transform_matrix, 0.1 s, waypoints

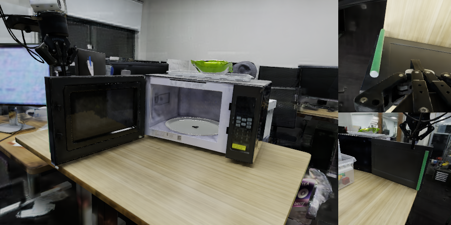R 456 58 250, 4 -18 -98, 99 16 1, 0. Camera 105 -600 311, 79 57 -23, 60 -80 5
matrix: -0.155 0.987 0.036 0.456 0.970 0.159 -0.184 0.058 -0.187 0.006 -0.982 0.250; gripper: 0.000

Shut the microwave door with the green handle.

matrix: -0.118 0.992 0.036 0.456 0.973 0.123 -0.195 0.046 -0.198 0.012 -0.980 0.233; gripper: 0.001
